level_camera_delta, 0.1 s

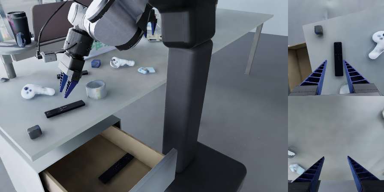R 32 384 1384, 0 100 1, 60 -1 80, 71. L -298 409 709, -41 86 -29, -58 0 82, 51. Camera 754, 0 51 86, 100 0 0

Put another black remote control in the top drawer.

R503499506500501500501 L496501506500500499501
